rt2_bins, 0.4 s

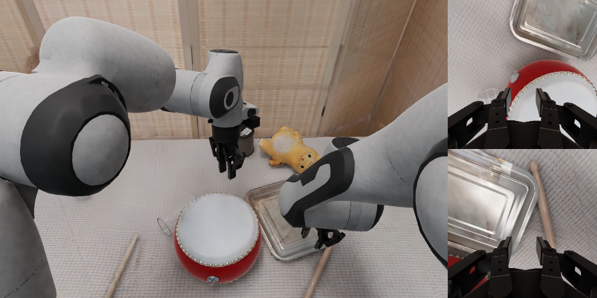R 322 -244 104, -4 4 -100, -78 -63 0, 34. L 492 -25 195, -22 -1 -98, -79 -58 18, 34. Camera -86 -2 834, 72 -2 -69, -3 -100 -1

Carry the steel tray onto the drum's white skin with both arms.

0 129 127 128 127 123 105 153 146 100 112 123 127 111 152
